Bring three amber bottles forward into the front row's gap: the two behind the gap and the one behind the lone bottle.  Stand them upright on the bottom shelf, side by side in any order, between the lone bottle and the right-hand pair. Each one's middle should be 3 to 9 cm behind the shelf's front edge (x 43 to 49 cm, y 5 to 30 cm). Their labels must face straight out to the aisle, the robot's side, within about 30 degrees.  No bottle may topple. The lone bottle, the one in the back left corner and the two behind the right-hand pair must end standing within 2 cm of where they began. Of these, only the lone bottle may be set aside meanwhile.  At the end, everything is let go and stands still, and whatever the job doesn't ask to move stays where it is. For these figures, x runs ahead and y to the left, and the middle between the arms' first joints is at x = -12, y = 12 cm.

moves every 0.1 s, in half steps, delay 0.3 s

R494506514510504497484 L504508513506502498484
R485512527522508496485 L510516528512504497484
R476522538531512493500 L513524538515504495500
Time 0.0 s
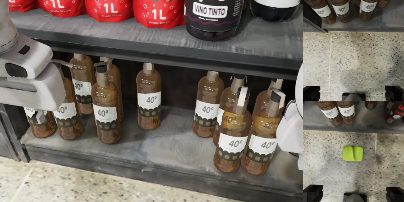C540 R571598325499600501598501482079e548544206 L439598355499600501598501480078e414544238

R474524539533514492505 L513524538515504495506
R477524542533514490500 L514522540517504495500
R477524542533514490500 L515524544519504492500
R479522542534514488500 L516528547519504492500
R479522542533514486500 L516528547519506492500
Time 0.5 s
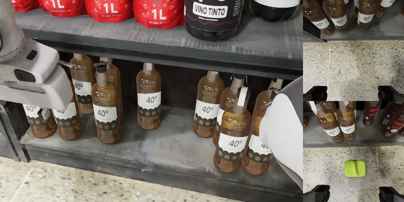C540 R567601334506597523596501473062e545546203 L442602363502599512597501477061e414543240

R479522542531514487500 L515526545519506494500
R479522544531514487500 L515524545521506494500
R481522543531512485500 L515526545521504492500
R483522542532512482500 L517526545519504492500
R481522543532514482500 L517526543519506492500
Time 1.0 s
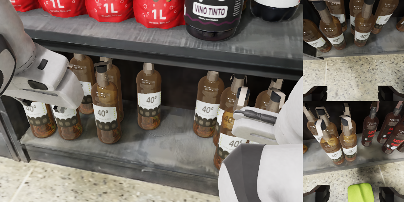C540 R561606345520585550592501462062e538547204 L446608374508595530596501472061e414540245

R481522543532514482500 L517524545519504494500
R481520543530512483500 L515526544521504492500
R483520542530512481500 L517526545519504492500
R481522543532512480500 L517526545519504492500
R480522546531512478500 L517526545519504494500
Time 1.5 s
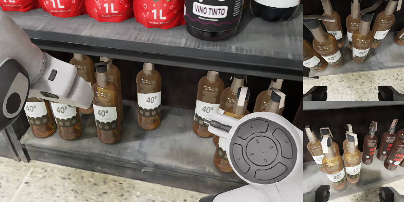C540 R556611356537563568588500452062e519550216 L450614386515588546595500469061e415537255

R484522544529510479500 L521522542519502492500
R487518539525510484500 L518518534517500493500
R488516531519506488500 L514510527513500494500
R492512523514504490500 L511506522510500497500
R494508521510502493500 L508506519508500498500
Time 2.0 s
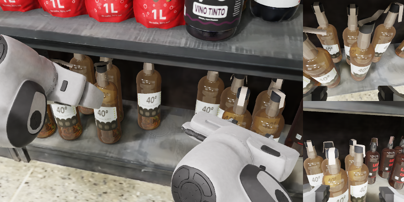C540 R552616366553536577582499443062e489572231 L455620396521578559594500466061e417535270

R495508518509504495500 L509506516506498498500
R496508516509502495500 L506506515504498499500
R498508513508502493500 L506504513504500499500
R496508514507502494500 L506502513505500496500
R496506516507502496500 L506506513505500496500
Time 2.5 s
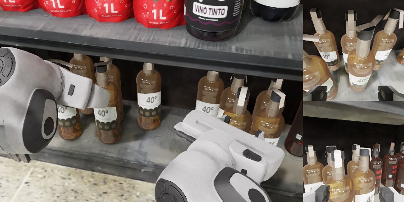C540 R550619372558523578580500440062e479590237 L457622401523572565594500467061e418535278

R497504511 L503504510
R499504504 L502502506
hold
hold
hold
